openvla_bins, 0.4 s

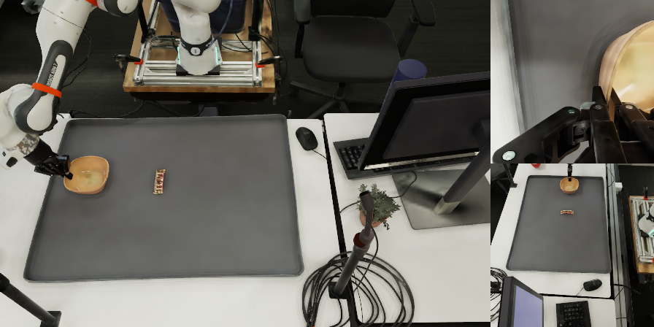R -577 40 1362, 37 54 76, 93 -22 -30, 4. Camera 1160, 0 -58 -81

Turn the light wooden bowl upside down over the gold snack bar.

129 116 114 128 123 132 1
